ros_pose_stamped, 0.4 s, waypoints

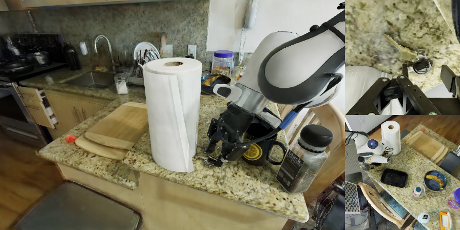R 465 289 24, 12 38 -92, -95 32 1, 50. Camera 248 589 388, 69 -50 -52, -60 -80 -3
pose: {position: {x: 0.4652, y: 0.2886, z: 0.0242}, orientation: {x: -0.571, y: 0.795, z: 0.124, w: 0.164}}
gripper: {position: 0.0503}

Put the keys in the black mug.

pose: {position: {x: 0.4714, y: 0.2912, z: 0.0199}, orientation: {x: -0.569, y: 0.796, z: 0.120, w: 0.169}}
gripper: {position: 0.0499}
